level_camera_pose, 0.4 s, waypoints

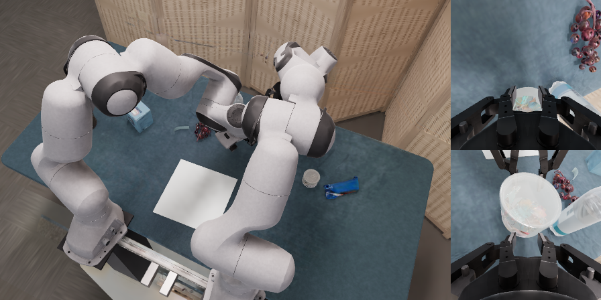R 164 1172 851, -56 81 -17, -63 -27 73, 38. L 69 1175 772, 8 91 42, -63 -27 72, 38. Camera 1249, 0 86 51, 100 0 0
R541793463444581483437473573038 L517794443508591542437473572038

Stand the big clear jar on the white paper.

R531793454446582479432473569038 L510793434506590543432472568038
